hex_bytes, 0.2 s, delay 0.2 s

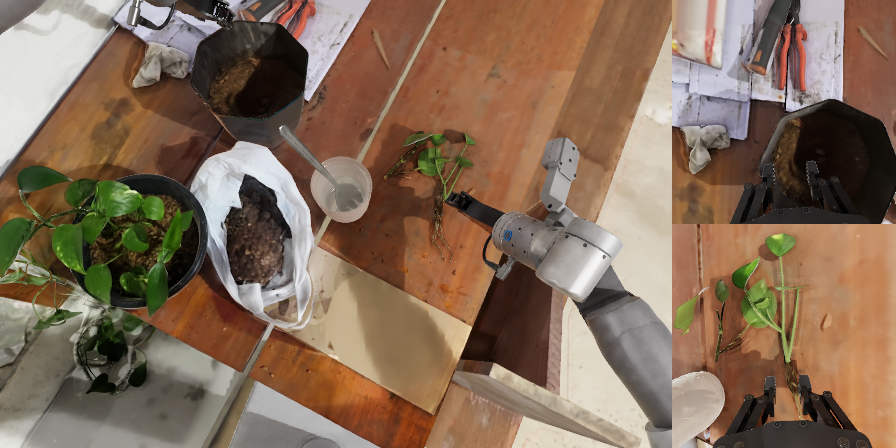R 198 710 254, -27 80 54, 79 50 -35, 22. L -170 548 474, 16 90 41, 94 0 -35, 32. Camera 769, 0 95 30, 100 0 0

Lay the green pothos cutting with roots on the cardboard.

80480A808800800800B358008008008008008008DE
